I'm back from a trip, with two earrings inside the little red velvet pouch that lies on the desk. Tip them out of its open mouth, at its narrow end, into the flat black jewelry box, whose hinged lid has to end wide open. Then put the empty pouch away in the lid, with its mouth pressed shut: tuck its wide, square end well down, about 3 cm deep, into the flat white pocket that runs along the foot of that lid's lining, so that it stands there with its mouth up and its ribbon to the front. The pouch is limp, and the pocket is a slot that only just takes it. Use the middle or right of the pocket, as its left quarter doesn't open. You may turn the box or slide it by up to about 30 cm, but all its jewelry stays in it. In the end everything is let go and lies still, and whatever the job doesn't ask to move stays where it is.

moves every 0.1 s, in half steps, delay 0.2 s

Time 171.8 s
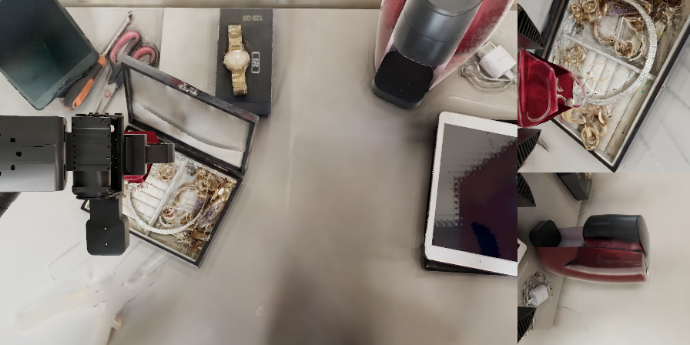C573 R592680315468527591594499533094e594703191 L453721331501592539400500502082e399662250

L510490499536510497500
L510490499539510495500
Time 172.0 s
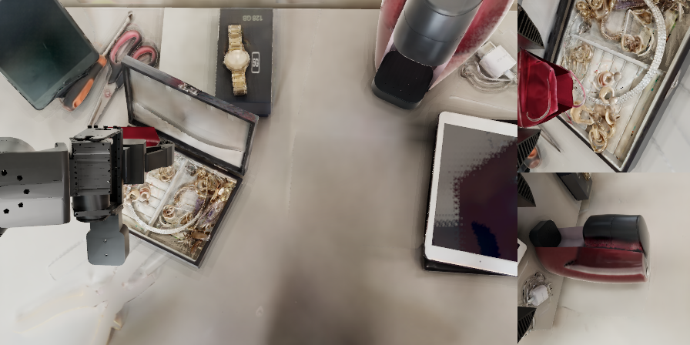C573 R592680315468527591594499533094e594703191 L453720332502587549400500505082e397662246

L510492499539510495500
L507500493520506498500
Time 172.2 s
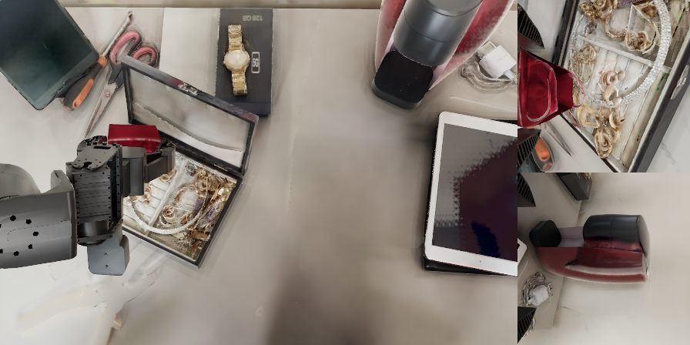C573 R592680315468527591594499533094e594703191 L454718333506577564400500509082e393662238

L505504490
hold
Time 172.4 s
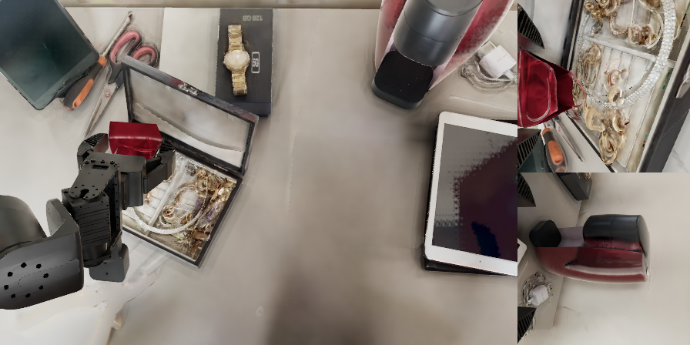C573 R592680315468527591594499533094e594703191 L455718332508571570401500512082e391661234

hold
hold
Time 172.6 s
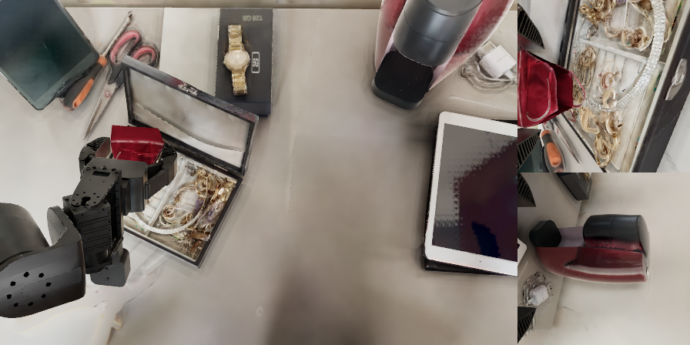C573 R592680315468527591594499533094e594703191 L455718332508571570401500512082e391661233

L500486500508508499500
L500474500514518497500
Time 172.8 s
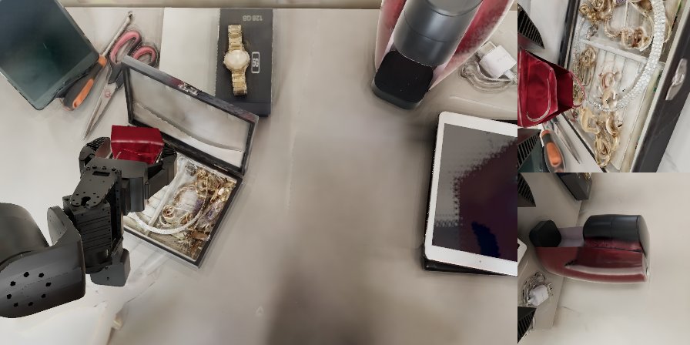C573 R592680315468527591594499533094e594703191 L455718332508571570401500512082e390661233

L498472498516520497500
L498472500518520498500
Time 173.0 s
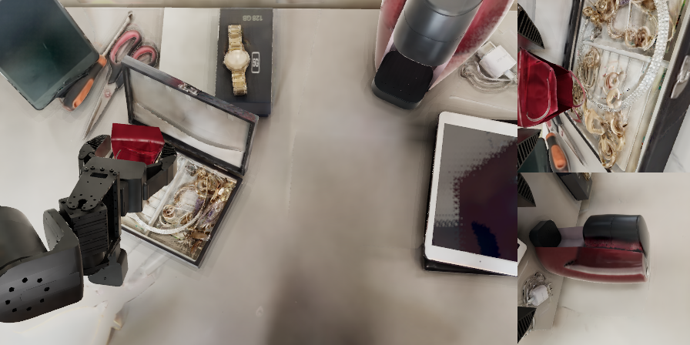C573 R592680315468527591594499533094e594703191 L455716333512568573401500516082e390659232

L500474498516520495500
L498474496516520495500
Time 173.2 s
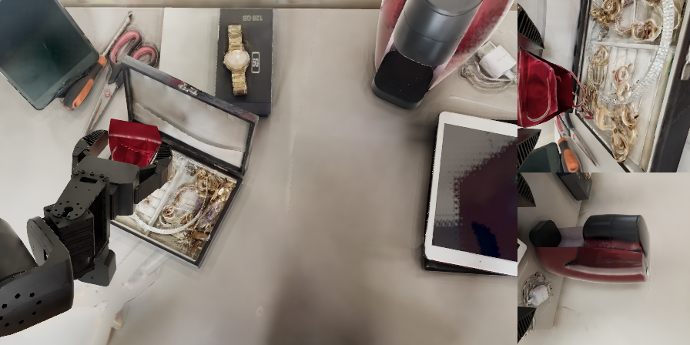C573 R592680315468527591594499533094e594703191 L455713333519563576403500524082e388656228

L498484498497484462500
L496500496475450425500
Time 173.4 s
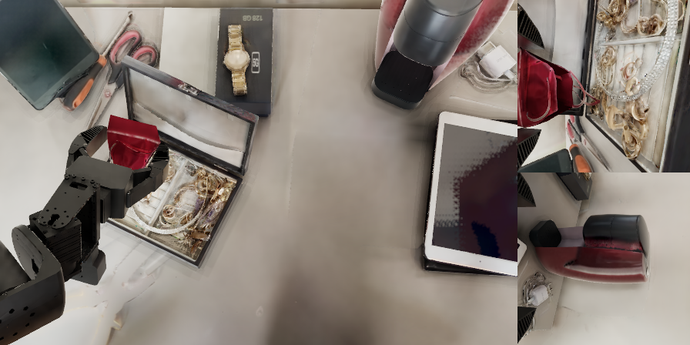C573 R592680315468527591594499533094e594703191 L456709333526557578405500531082e386652225

L494508497468440415500
L492510499467438417500
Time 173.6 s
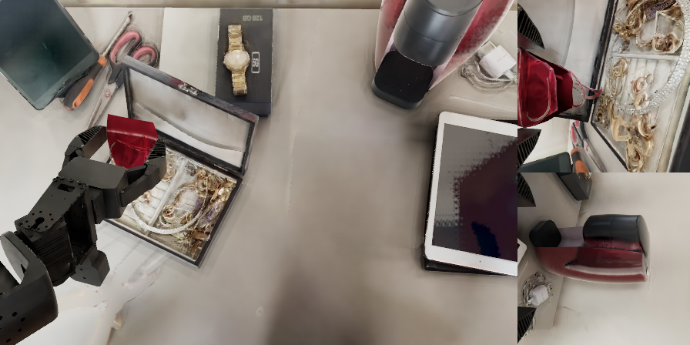C573 R592680315468527591594499533094e594703191 L456707333529554579404520521082e385650222

L496510496468438415500
L503508494468440415500
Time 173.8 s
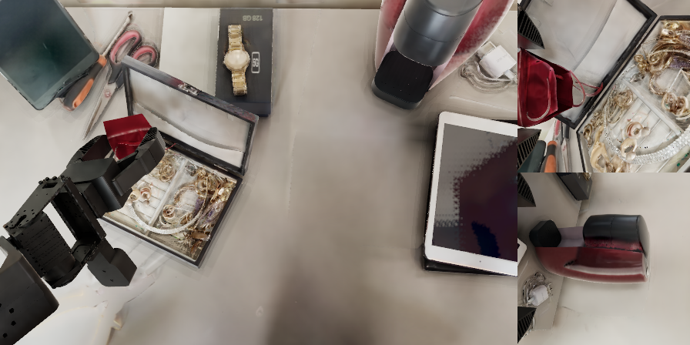C573 R592680315468527591594499533094e594703191 L455707333528554579419557490082e385651221

L503508494468440415500
L504502498470440413500
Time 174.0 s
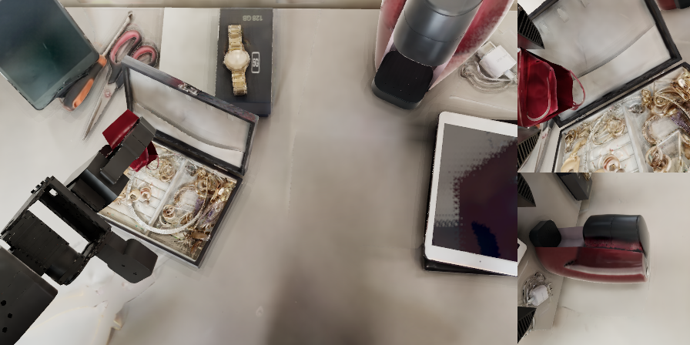C573 R592680315468527591594499533094e594703191 L455708333528555579445576465082e385652220

L504500498472440413500e509536493
L504496498472440415500e511544491
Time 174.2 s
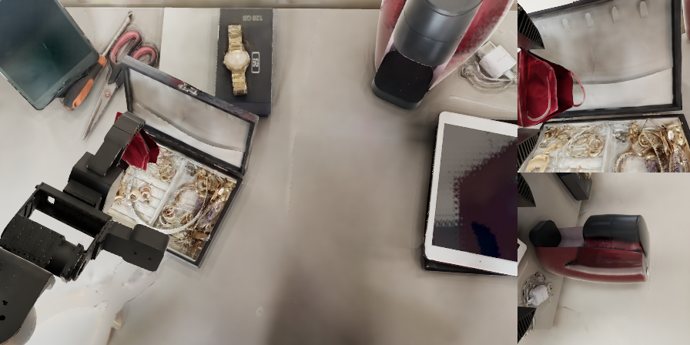C573 R592680315468527591594499533094e594703191 L455709333528555579482583448082e386654220

L528492499482462436500
L550482505496482459500
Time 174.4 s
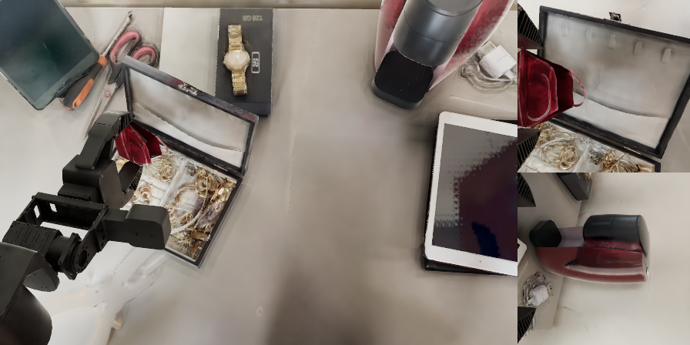C573 R592680315468527591594499533094e594703191 L455709332528555579520576439082e387658220

L558484503499490466500
L552486503497490466500
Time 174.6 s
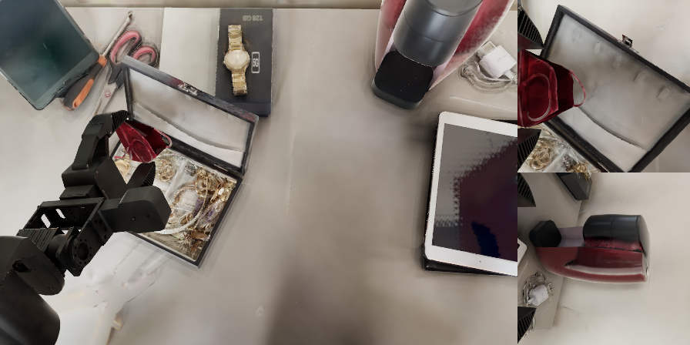C573 R592680315468527591594499533094e594703191 L460708333530553580536571439082e389663220

L542490504497490466500
L536490503497490466500
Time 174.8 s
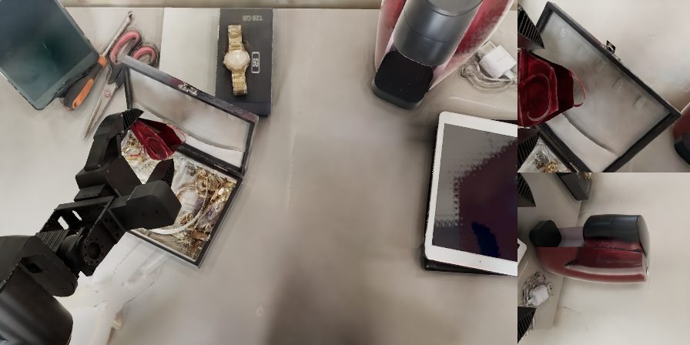C573 R592680315468527591594499533094e594703191 L465706333534550580546565440082e391669220

L528494501495492465500
L524494502495492465500
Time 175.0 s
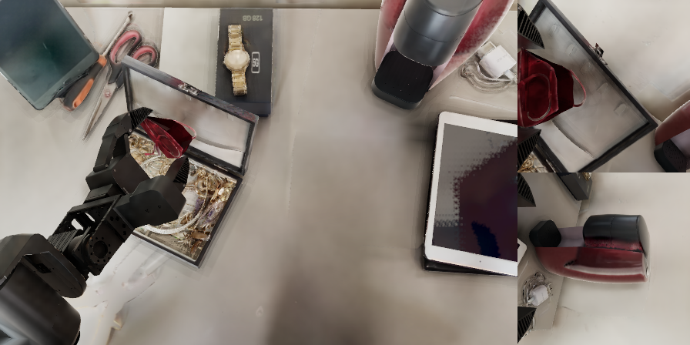C573 R592680315468527591594499533094e594703191 L468705333536547581554560441082e393672219

L516496503493492465500e530548475
L516498501493492463500e533548471
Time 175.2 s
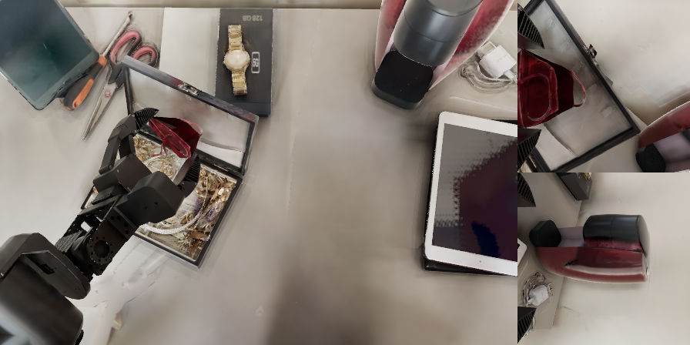C573 R592680315468527591594499533094e594703191 L472704333540543581562552441082e395676218

L512498501493492463500
L510500501491494465500
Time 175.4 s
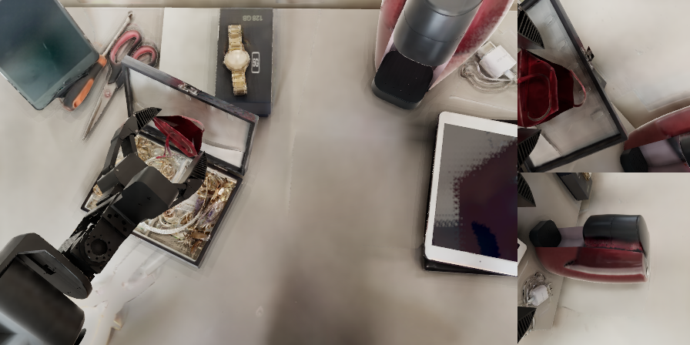C573 R592680315468527591594499533094e594703191 L474704333544539581571539442082e398682215

L504500502494496479500
L504500502496496482500
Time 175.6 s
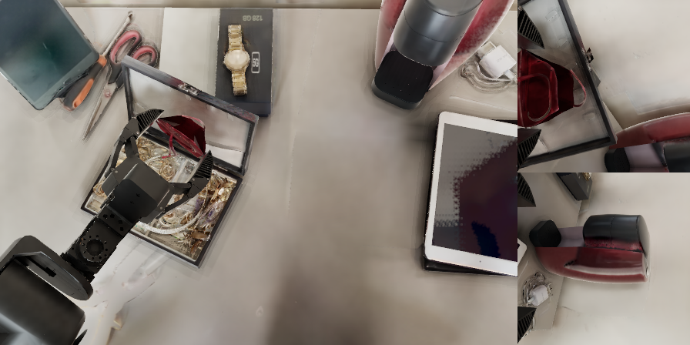C573 R592680315468527591594499533094e594703191 L476703333547535581577528443082e401685213

L510496501494496473500
L508500501494498477500
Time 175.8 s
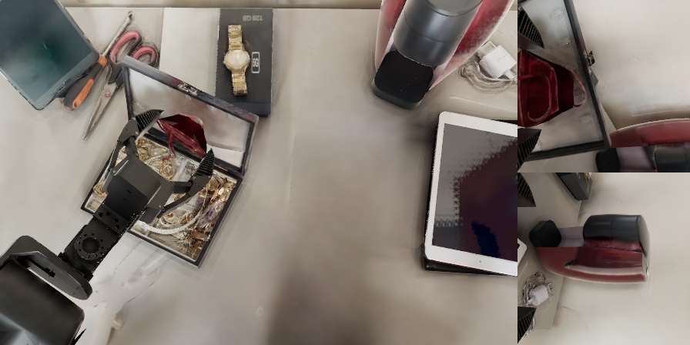C573 R592680315468527591594499533094e594703191 L476703334548534581579523443082e402687211

L506500503492498477500
L508498503491498471500
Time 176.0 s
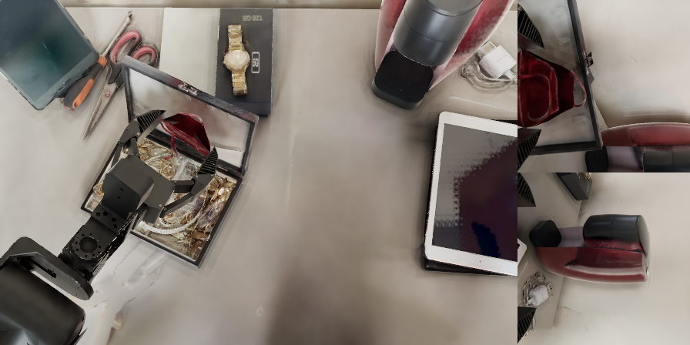C573 R592680315468527591594499533094e594703191 L477703333550532581581516443082e404688210

L506500501494498477500
L500502500497498492500
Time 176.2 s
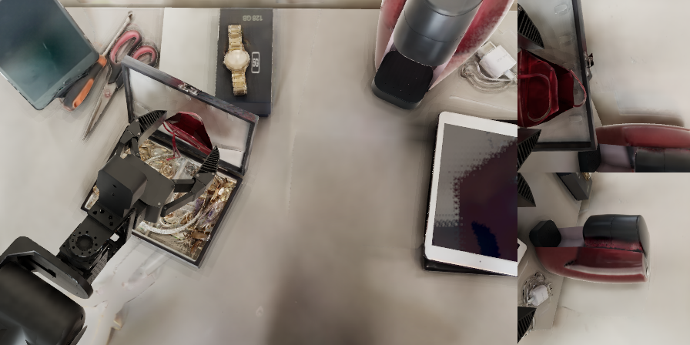C573 R592680315468527591594499533094e594703191 L478703333552530580582507443082e406690210

hold
hold
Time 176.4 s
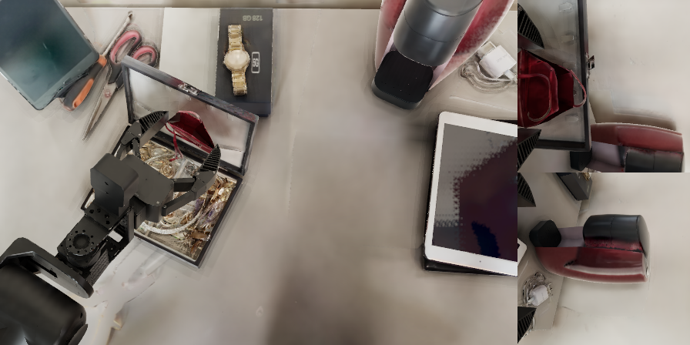C573 R592680315468527591594499533094e594703191 L479703334554528580583501444082e407692209

hold
hold
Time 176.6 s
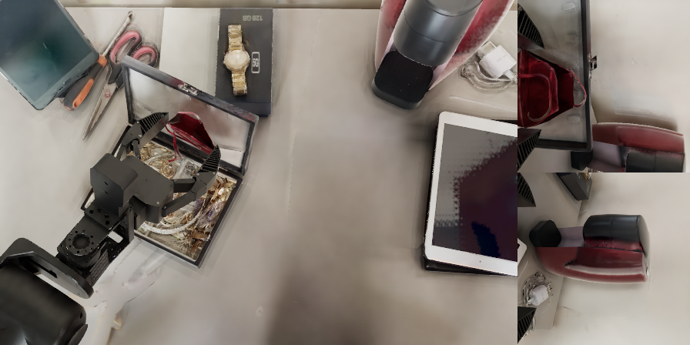C573 R592680315468527591594499533094e594703191 L479703333554528579583501444082e407692209

hold
L505500512509492495500
L508504523517484491500
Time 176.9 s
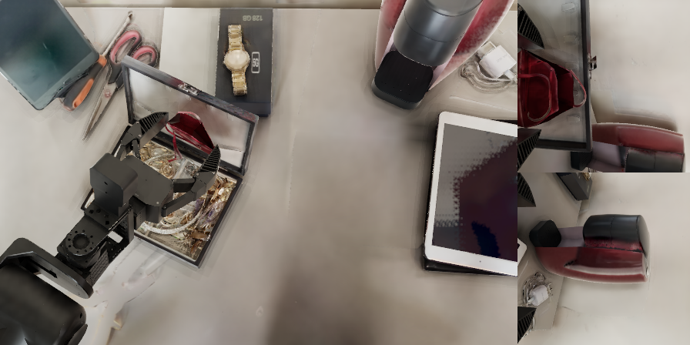C573 R592680315468527591594499533094e594703191 L479703333554528580583501444082e408692209

L516518522517482490500
L516520522517482491500
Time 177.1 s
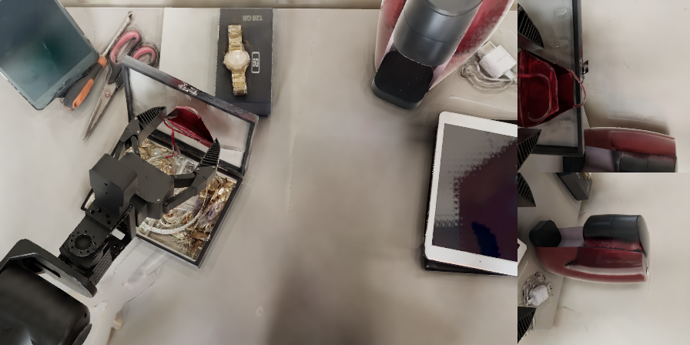C573 R592680315468527591594499533094e594703191 L479701337549520585586502449082e411695208

L515522515511490495500
L511524509504498496500
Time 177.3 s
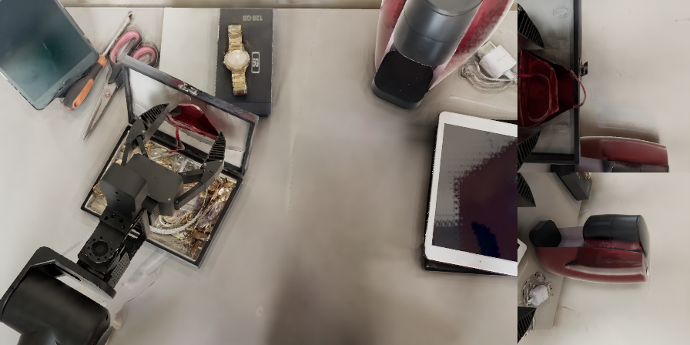C573 R592680315468527591594499533094e594703191 L479702338545515588589503454082e415698207

L502526502
L500528496
